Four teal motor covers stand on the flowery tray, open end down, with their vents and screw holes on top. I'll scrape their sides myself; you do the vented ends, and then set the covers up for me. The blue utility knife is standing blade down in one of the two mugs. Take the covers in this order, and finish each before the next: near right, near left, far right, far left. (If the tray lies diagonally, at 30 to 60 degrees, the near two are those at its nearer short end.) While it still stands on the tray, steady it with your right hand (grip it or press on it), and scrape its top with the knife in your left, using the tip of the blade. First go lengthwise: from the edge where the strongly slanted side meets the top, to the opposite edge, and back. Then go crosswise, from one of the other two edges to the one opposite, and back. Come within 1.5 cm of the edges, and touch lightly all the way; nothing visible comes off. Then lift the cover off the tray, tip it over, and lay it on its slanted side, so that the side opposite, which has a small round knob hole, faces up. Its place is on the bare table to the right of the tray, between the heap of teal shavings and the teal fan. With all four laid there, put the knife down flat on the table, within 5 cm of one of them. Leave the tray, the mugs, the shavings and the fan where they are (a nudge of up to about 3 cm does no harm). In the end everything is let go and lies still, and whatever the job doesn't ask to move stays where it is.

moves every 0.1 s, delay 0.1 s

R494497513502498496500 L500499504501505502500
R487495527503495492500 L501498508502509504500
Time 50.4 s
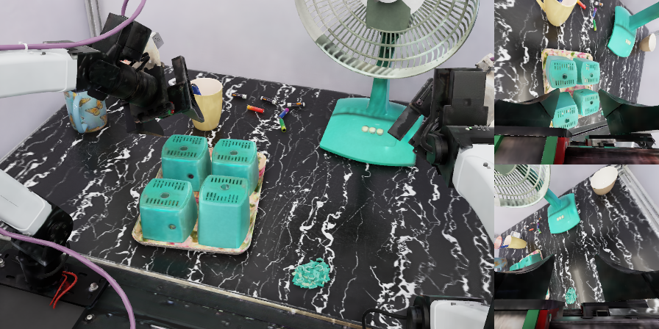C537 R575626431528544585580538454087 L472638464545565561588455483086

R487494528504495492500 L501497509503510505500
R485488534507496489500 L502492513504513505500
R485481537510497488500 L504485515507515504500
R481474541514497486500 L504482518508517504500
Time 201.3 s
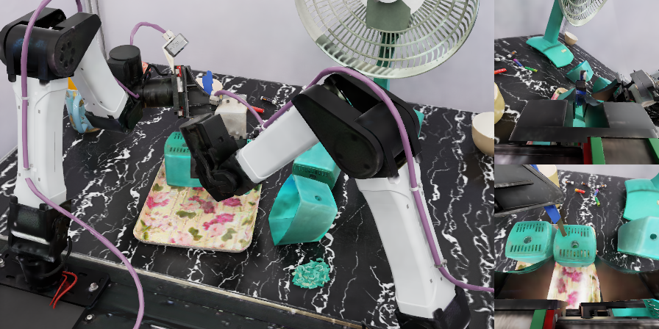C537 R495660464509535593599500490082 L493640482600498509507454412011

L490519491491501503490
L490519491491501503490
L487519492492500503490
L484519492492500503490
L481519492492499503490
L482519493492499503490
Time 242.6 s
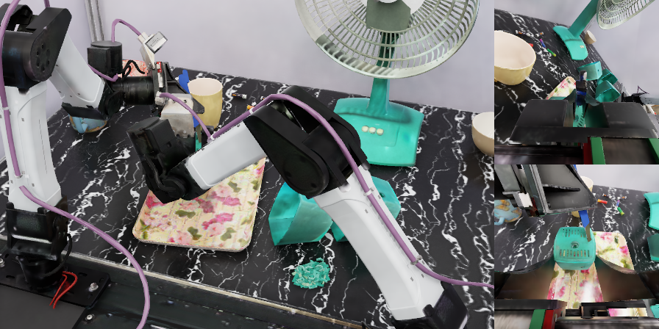C537 R471660470506525597600500493083 L481643487595513530531438428011

L505521499495499505490
L504521499495498505490
L504521499495498505490
L504521499495498505490
L504521499495498505490
L504521499495498505490
L504521499495498505490
L497522502497497506490
L490524505498495506490
L485524505499494506490
L481523504499494506490
L476520504500494506490
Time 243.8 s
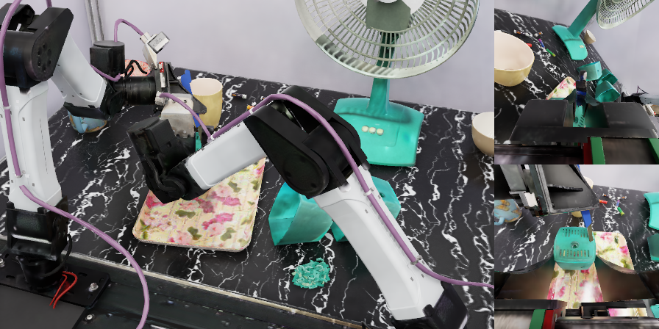C537 R471660470506525597600500493083 L481643487595512529531439427011

L472517503501493505490
L470517502502493505490
L471516501502493505490
L473516501502494505490
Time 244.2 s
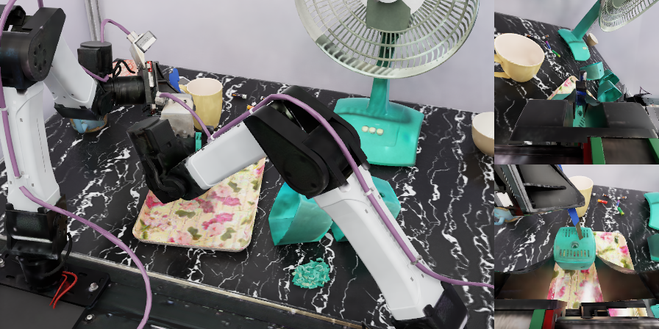C537 R471660470506525597600500494083 L473642488593512535535441427011

L475516501501494505490
L480516501500495504490
L482516500500495504490
L484517500500495504490
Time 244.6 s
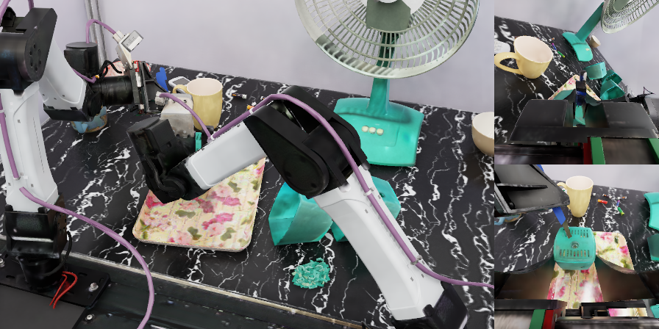C537 R471660470506525597600500494083 L469642489592511537536443426011

L484517500499495505490
L483518501499495505490
L483518501498495505490
L483518500499495504490
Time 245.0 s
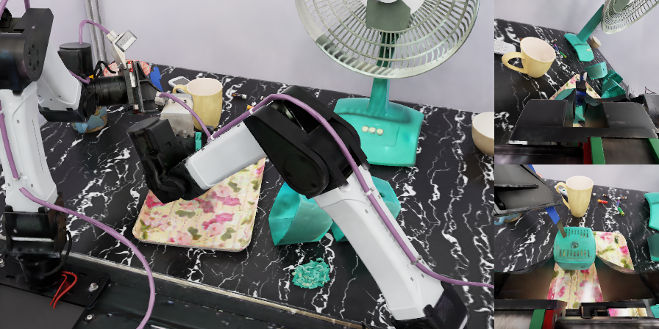C537 R471660470506525597600500494083 L466642489592510539538444426011

L486518500498495504490
L490518499498495504490
L492519499497496504490
L493519499497496504490
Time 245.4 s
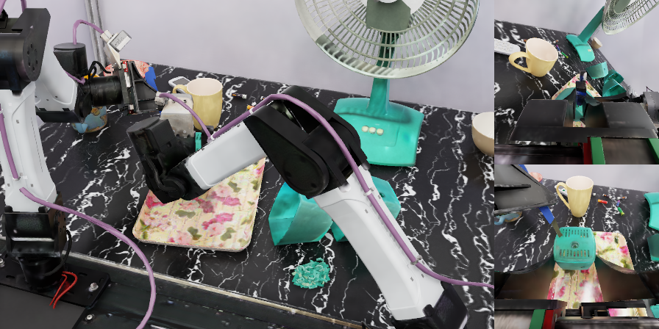C537 R471660470506525597600500494083 L464642489591510539538445426011

L493519499497496504490
L493519499497496504490
L493518499497496504490
L493518499497496504490
L493518499497496504490
L495503502501497503490
L496488503504498502490
L497480505506498501490
L494473508506498501490
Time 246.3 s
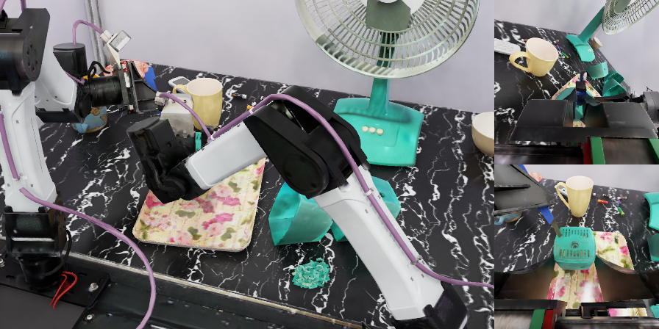C537 R471660470506525597600500494083 L464642489591510540539444426011

L492465512506499501490
L485460519505499501490
L479458523504500501490
R498486501502500502490 L477463520502502501490
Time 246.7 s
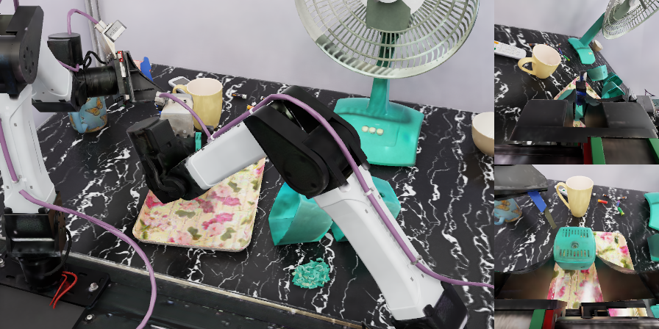C537 R471660470506525597600500494083 L459633495590510543541445427011

R496471503505500505490 L477470515500503500490
R496472503505500505490 L486480507500504500490
R496472503504500505490 L494488501500504500490
R496473504504500505490 L500495499500503500490
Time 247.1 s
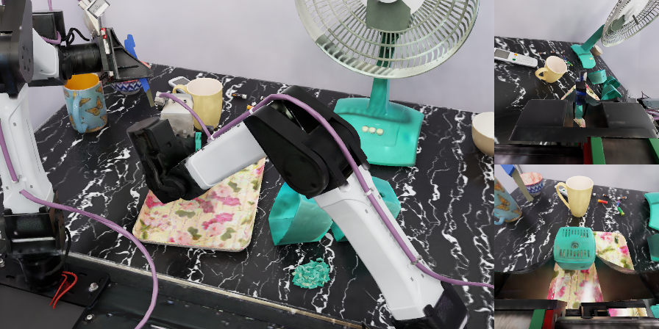C537 R471660470506525597600500494083 L454628498590510542540444428011

R496473504504500505490 L502495500501503501490
R496473503504500505490 L501493501503502501490
R496473503505500505490 L501492502504502501490
R497469503504500504490 L501492502504502501490
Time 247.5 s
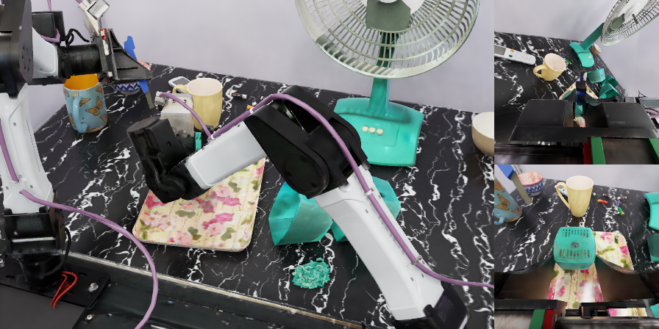C537 R471659469506526596600500494083 L454628498591511541539443428011

R498465503504501504490 L501494501503501500490
R500452501505502504490 L501496501
R501438501505503505490
R500441502506503506490
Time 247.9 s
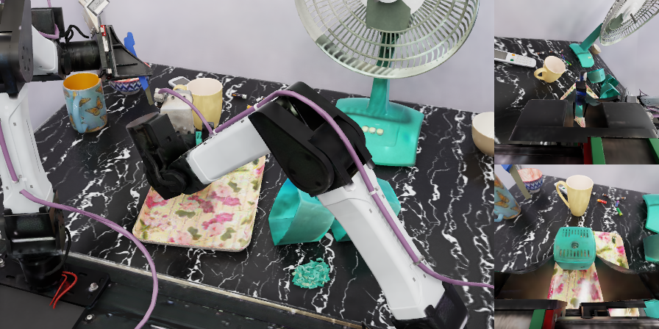C537 R473656468506528596600496495083 L454627498591510540539444427011

R503434502507504508490
R506433500508505509490
R510435498507506508490
R514431498507506509490
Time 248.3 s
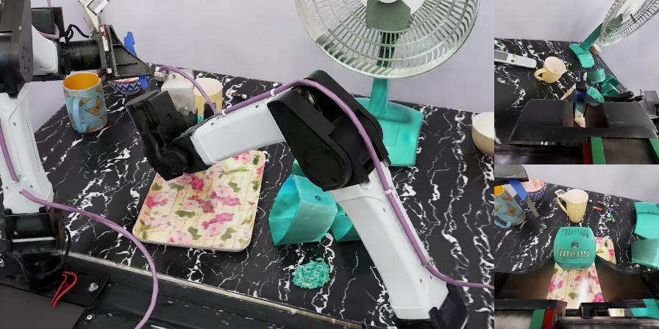C537 R474645467506529596600497495083 L454627498591510540539446426011

R518430498507507509490
R521429499507508510490
R525430499506508510490
R529433500505508510490 L500502499
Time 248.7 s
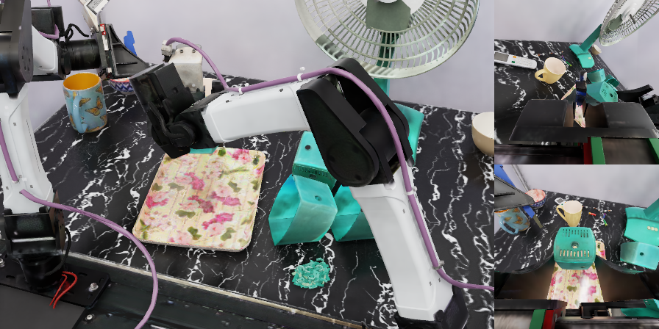C537 R478631463506529596600500494083 L454627498591510540539445426011

R534436501505509510490 L500502499
R526450504505508509490 L500502499
R526453503504507509490 L500502499
R528456503503506510490 L500502499
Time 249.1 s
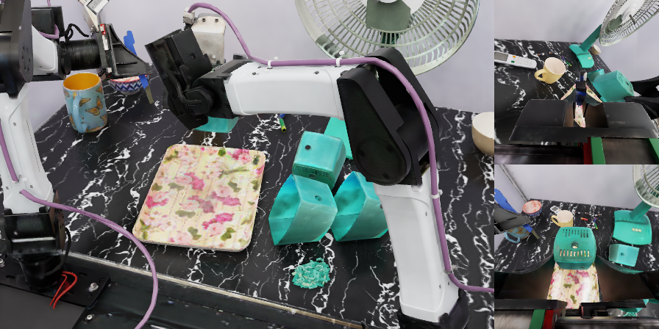C537 R487620463510530595599504488083 L454627498591510540539445426011

R534454502502506510490 L500502499
R527455503504505511490 L500502499
R528454503504505512490 L500502499
R528456502503504513490
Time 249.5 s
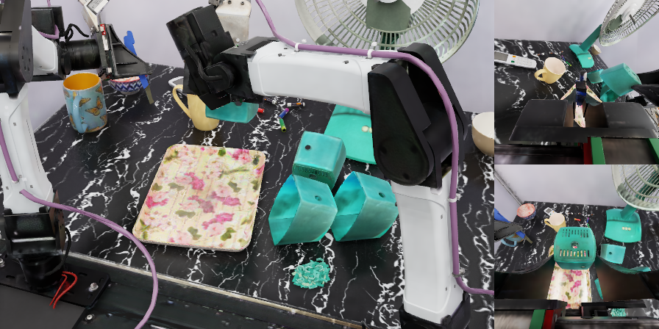C537 R497613462513534593598507484083 L454627498591510540539445426011

R534458502501505513490
R529461504503505512490
R531461502503505513490
R532465500501505514490
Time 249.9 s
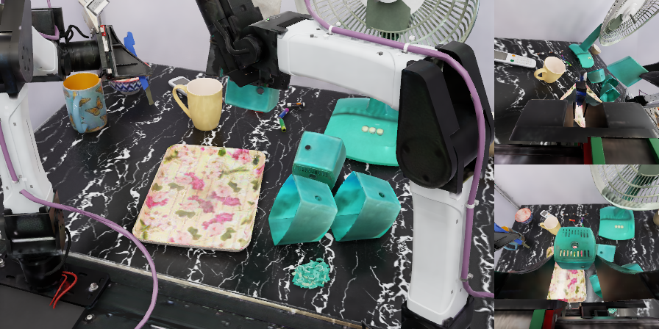C537 R507607461514539591597512480083 L454627498591510540539445426011

R538467499499505515490
R531469502501505513490
R531470500501505514490
R530474497500505516490
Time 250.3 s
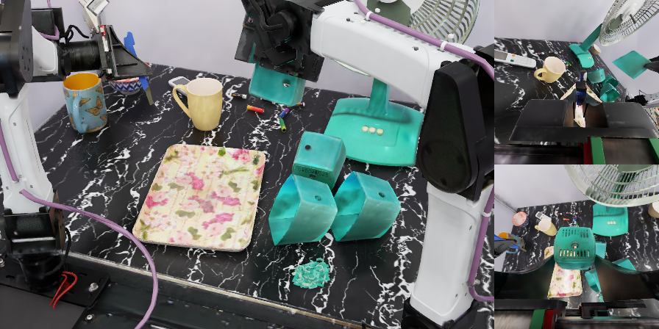C537 R520603460516546587595519473083 L454627498591510540539445426011

R534476496498505517490
R540477495497507519490
R541477493496508521490
R529480494498506519490
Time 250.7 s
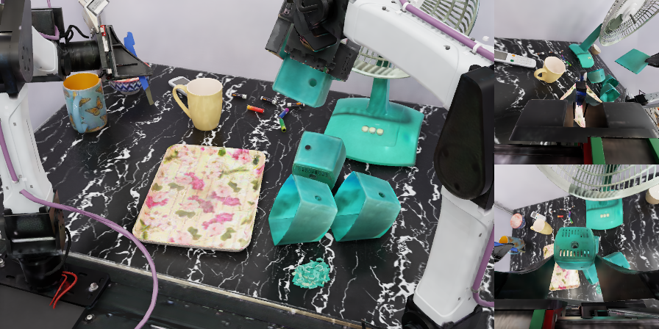C537 R533602457514556581589528465083 L454627498591510540539445426011

R527485493496507520490
R526488492495507521490
R527491492494509524490
R529491492494511525490
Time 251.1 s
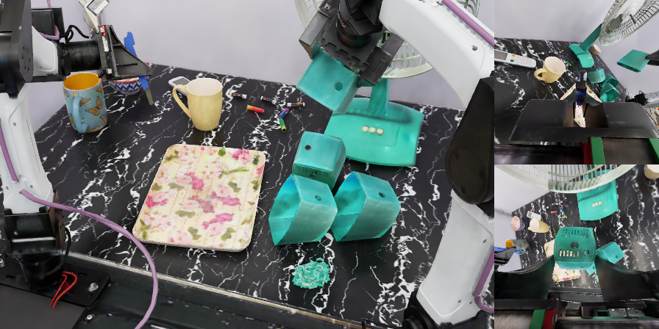C537 R544604452511568572580537453083 L454627498591510540539445426011

R523491492495511525490
R518490494495510525490
R515491497496510525490
R514491499496511525490
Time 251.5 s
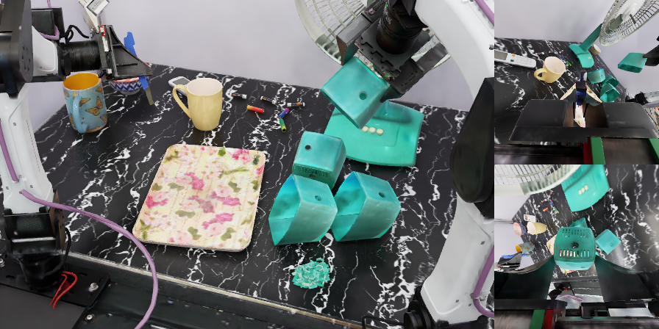C537 R553606447504579561563546437083 L454627498591510540539445426011

R513494502496511525490
R512495504496512525490
R511497508496512524490
R511499511495512524490
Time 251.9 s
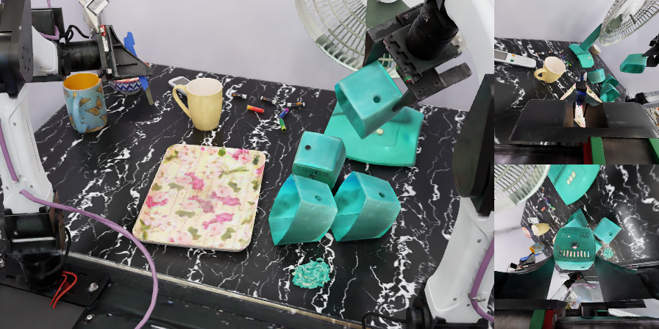C537 R559607443494584554542551425083 L454627498591510540539445426011

R512502515494512524490
R514503517494513524490
R515505518495513523490
R515506519495513523490
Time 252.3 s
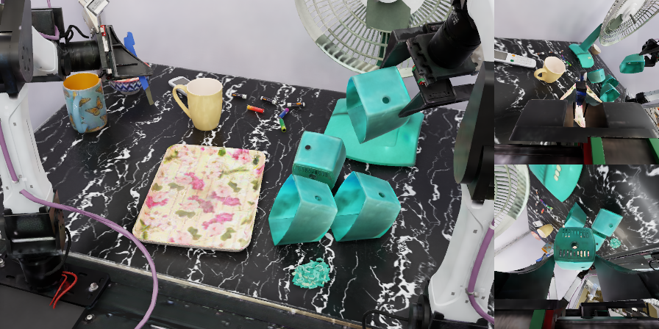C537 R564610444482587545520549415083 L454627498591510540539445426011

R516508521495513523490
R518512523494514523490
R520517526493514523490
R522520527493514523490
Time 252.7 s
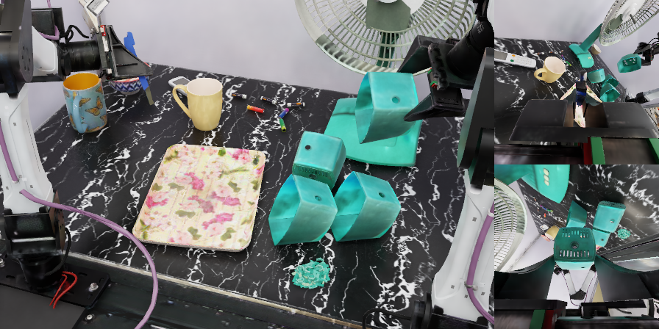C537 R570616447469586540494540408083 L454627498591510540539445426011

R522525528493513522490
R522530528492513521490
R516523524495510516490
R515526524495509513490
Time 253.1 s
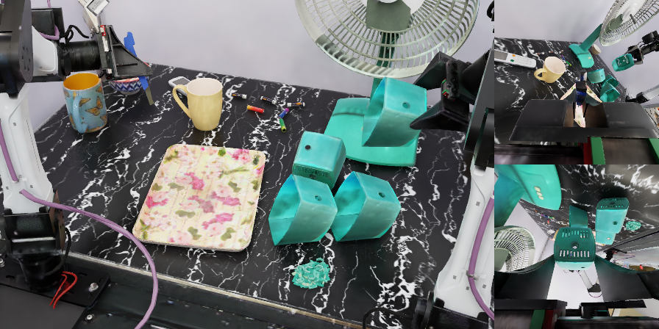C537 R576624451459585534477527406083 L454627498591510541539445426011

R515530524496508512490
R516535525495508512490
R517543525494507511490
R514548523494507510490
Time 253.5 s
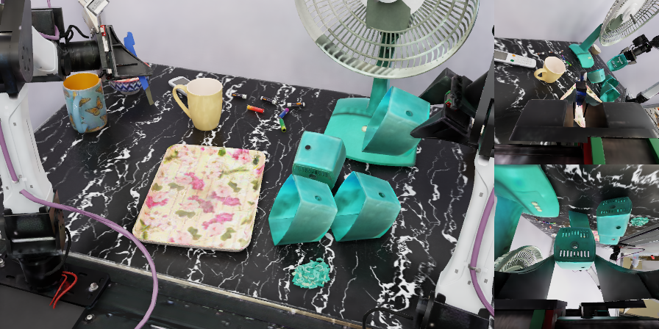C537 R579633454453583530468515406083 L454627498591510541539445426011

R512548521494506509490
R509535517497505507490
R506533516498504505490
R503530514499503504490
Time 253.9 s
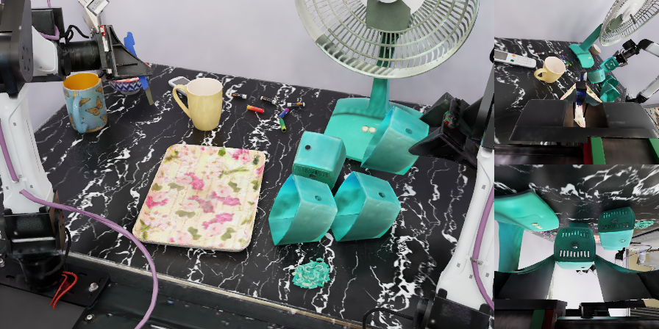C537 R581645457449582525464506407083 L454627498591510541539445426011

R501531514500503504490
R500532513499502504490
R500527512500502503490
R500522512
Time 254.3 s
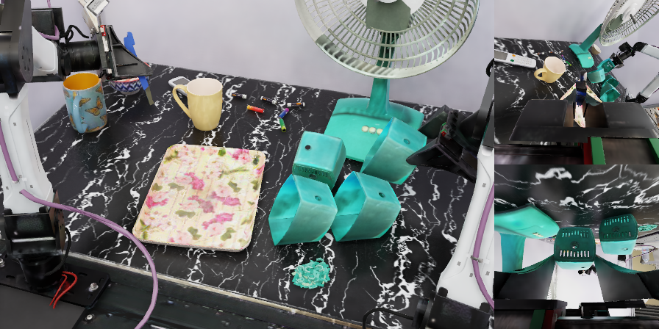C537 R581651458448582524462503408083 L454627498591510541539445426011

R499519512502501502490
R497518511
R496519511
R494519510
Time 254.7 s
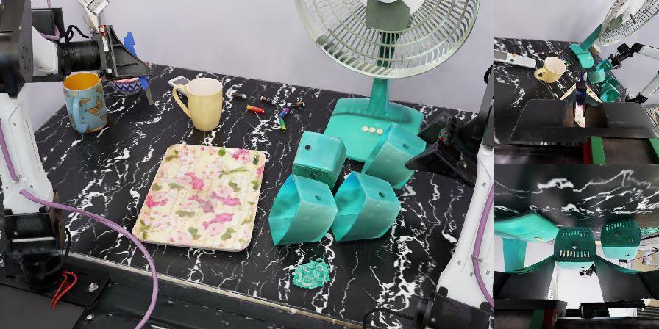C537 R581654459449582525461504408083 L454627498591510541539445426011

R494519510
R495517510
R496514509
R497512509
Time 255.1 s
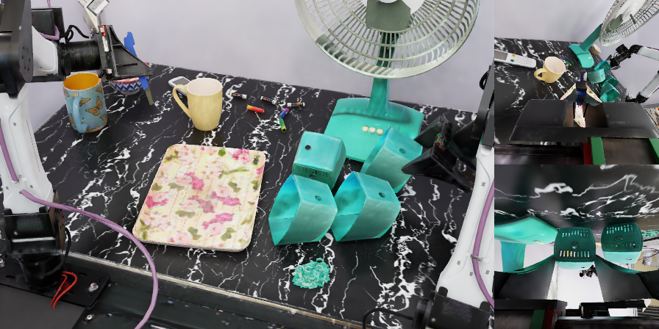C537 R580657459449582525461504408083 L454627498591510541539445426011

R497510508
R497510508
R497510507
R497509506
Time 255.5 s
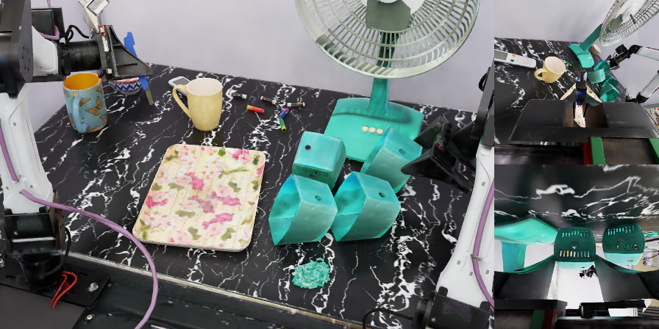C537 R580658460448582525461504408083 L454627498591510541539445426011

R498505505
R499500503
R500499501
R500498500
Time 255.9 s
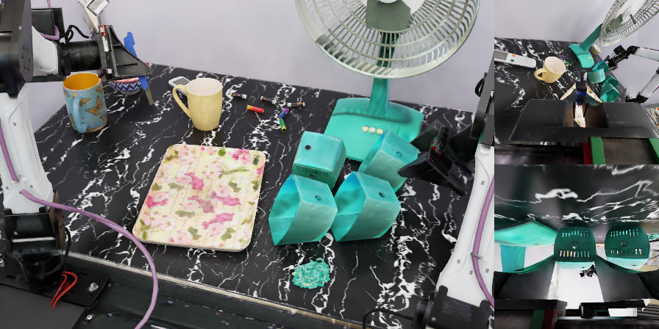C537 R580659462447581526461504408083 L454627498591510541539445426011

hold
hold
R497492503502500501514
R494486507505499503505
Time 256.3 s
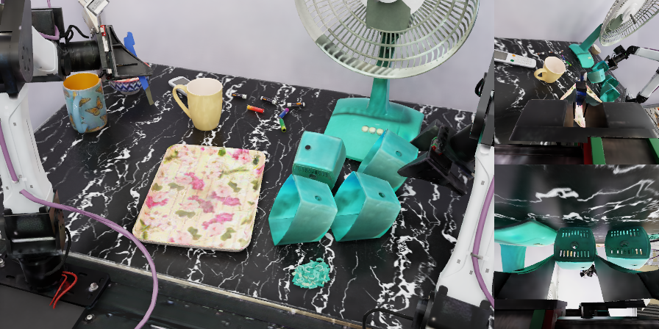C537 R579659462446580526461504408084 L454627498591510541539445426011

R495486507505499503500
R497488506505500501500
R500491504504500499500
R502492504503500498500
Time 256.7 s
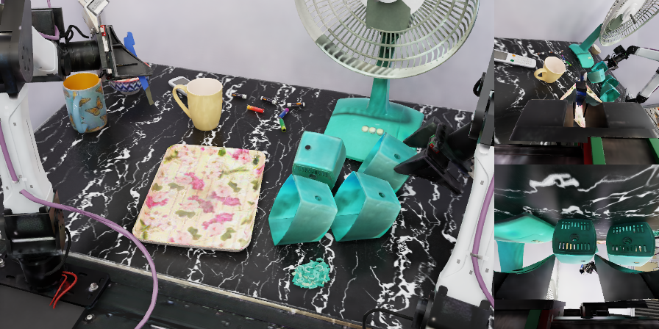C537 R578658463444578528461505408086 L454627498591510541539445426011

R503495501501500498500
R504497499499500497500
R507492496498500497500
R511487494498500496500
R517476491497501496500
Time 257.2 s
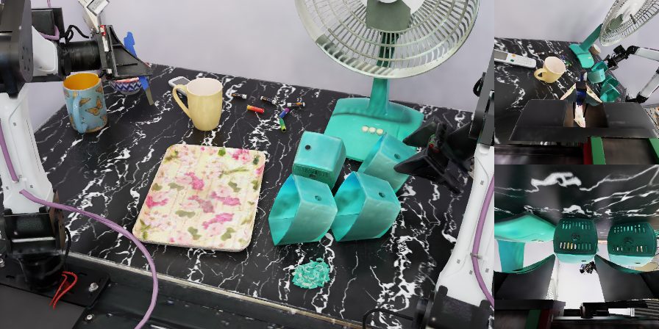C537 R578657463443578527461504408086 L454627498591510541539445426011

R523466489497501495500
R520471489498500495500
R516480489498500495500
R509490488497499495500
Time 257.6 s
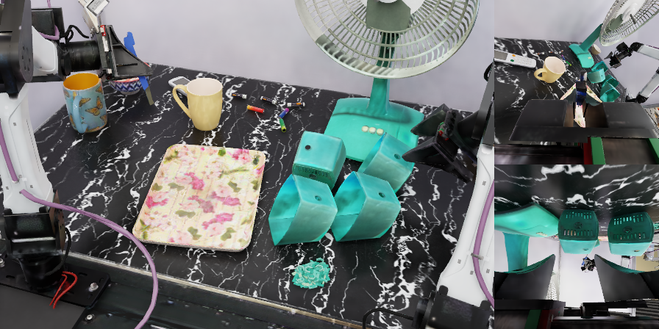C537 R582651463444578528460504409086 L454627498591510541539445426011

R506493490498499495500
R506493492499499495500
R507492494500499495500
R506492495500499495500
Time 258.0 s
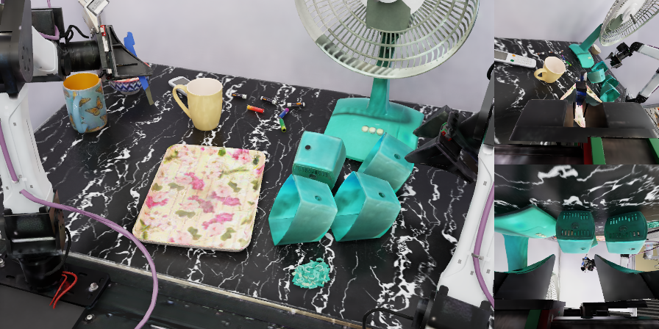C537 R581651461444579525461501408086 L454627498591510541539445426011

R506492497501500496500
R505495499
R503498500
hold
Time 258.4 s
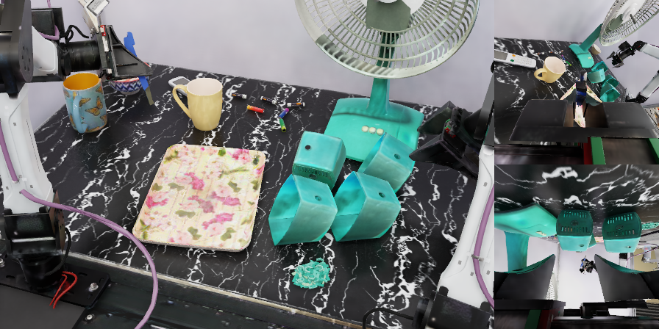C537 R583648460447581526461504408086 L454627498591510541539445426011

R500503501
R499502501
R499502501
R500502501
R499502501
R499502501
R500502501
R500502501
R500502501
R500502501
R499502501
R500502501
R500502501
R500502501
R498502502502499496462
R496502502505497491462
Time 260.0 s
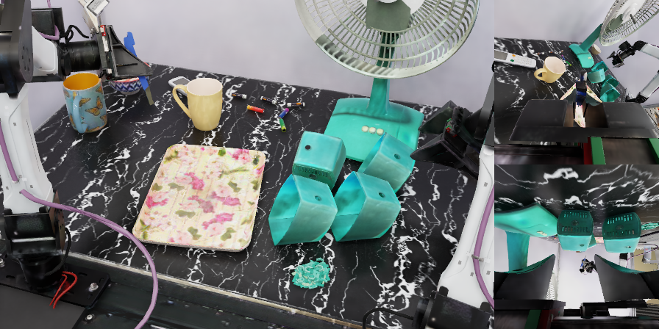C537 R583648460448581526461505408077 L454627498591510541539445426011

R493501501509495485471
R492499499511494480500
R490491500515491476500
R492487503517490474500
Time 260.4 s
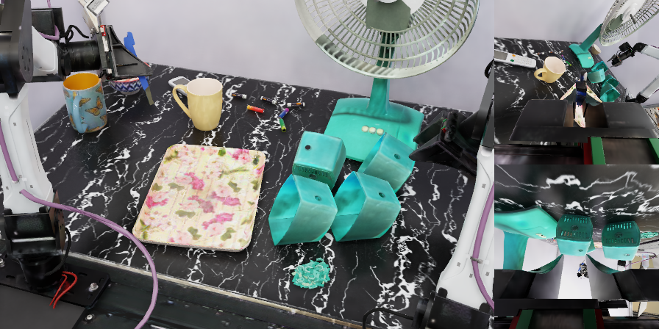C537 R580650459458585531467517407048 L454627498591510541539445426011

R494489504518488474500
R495493503517488474500
R496495503517487474500
R496494503517487474500
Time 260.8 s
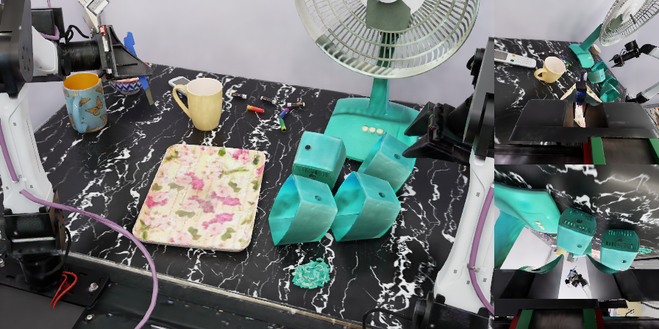C537 R577648459471587539483535408048 L454627498591510541539445426011

R496491504518486473500
R496489505518486473500
R497488505518486473500
R497488505518486473500
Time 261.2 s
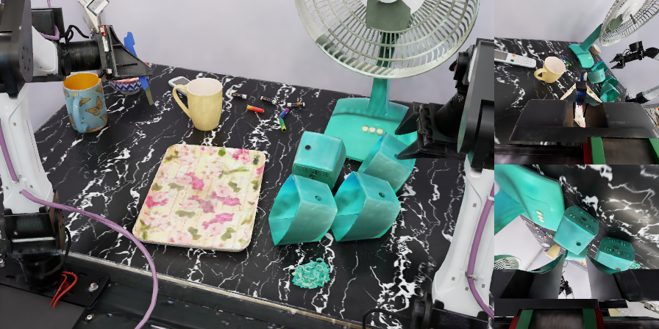C537 R574646458480586547501548412048 L454627498591510541539445426011

R498488505518487473500
R498488506518487473500
R499487507519487472500
R499485507519487472500
